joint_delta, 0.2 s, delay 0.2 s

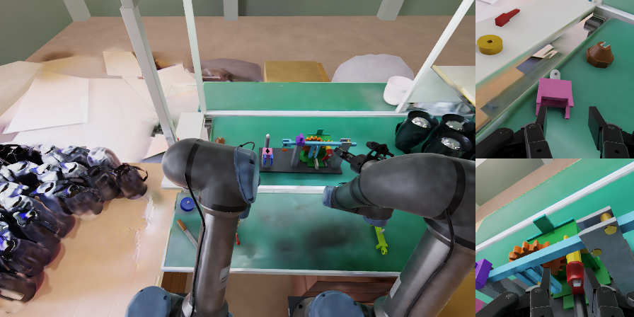R joints -105 -116 -128 35 117 19, 587 -405 174, 87 24 -43, -1 -86 -50, 34. L joints -104 -131 -119 28 126 -37, 627 98 50, 73 41 -55, 56 -82 13, 42. Camera -85 -1 914, 65 2 -76, 3 -100 -1

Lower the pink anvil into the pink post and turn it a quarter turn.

L497481505508538566499
